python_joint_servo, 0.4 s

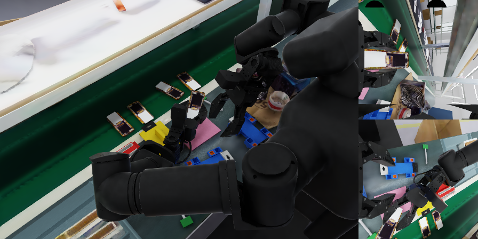R joints -76 -39 76 -133 -133 61 -58, 267 20 155, 16 40 -90, 93 -36 1, 77. L joints 101 134 49 -103 63 -32 13, 425 -38 86, 48 -84 -24, -87 -50 0, 52. Camera -56 497 862, 47 -44 -77, -69 -73 0
right.servo_j([-1.333, -0.687, 1.331, -2.330, -2.321, 1.069, -1.008])
right.gripper.move(0.077)
left.servo_j([1.766, 2.345, 0.860, -1.803, 1.101, -0.559, 0.219])
left.gripper.move(0.052)

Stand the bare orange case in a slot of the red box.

left.servo_j([1.896, 2.359, 0.895, -1.669, 1.027, -0.761, 0.191])
left.gripper.move(0.039)
